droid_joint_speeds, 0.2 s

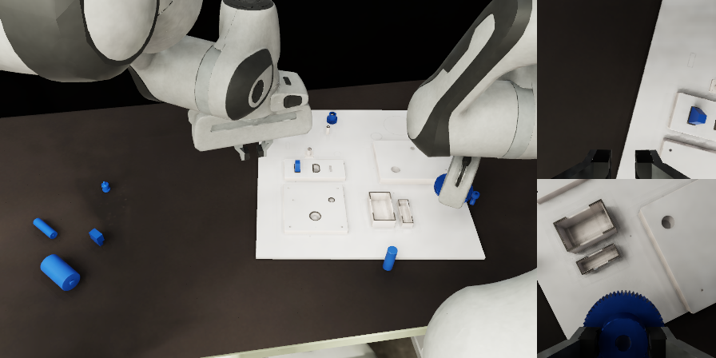R joints -25 13 9 -148 -6 161 -23, 428 -365 95, 0 0 -100, 84 -54 0, 33. L joints -26 31 -2 -115 2 146 8, 533 -33 95, -1 0 -100, 14 -99 0, 16. Camera -107 5 716, 68 -7 -73, -10 -99 0

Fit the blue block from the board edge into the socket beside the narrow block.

[0.38, 0.34, 0.05, 0.60, -0.10, -0.28, 0.49, 0.71, 0.17, -0.38, 0.14, -0.66, -0.12, 0.26, -0.16, 0.65]
